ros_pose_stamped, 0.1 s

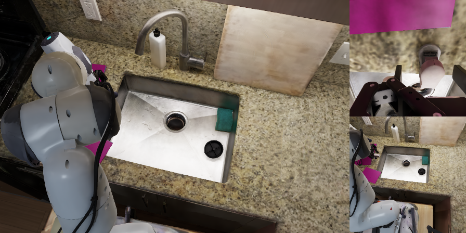R 562 190 18, -3 -31 -95, 100 -6 -1, 71. Camera -3 -165 1023, 46 5 -89, 12 -99 0
pose: {position: {x: 0.5622, y: 0.1901, z: 0.0183}, orientation: {x: 0.719, y: 0.677, z: -0.117, w: 0.105}}
gripper: {position: 0.0706}

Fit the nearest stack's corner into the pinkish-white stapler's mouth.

pose: {position: {x: 0.5618, y: 0.1818, z: 0.0242}, orientation: {x: 0.709, y: 0.684, z: -0.125, w: 0.118}}
gripper: {position: 0.0703}
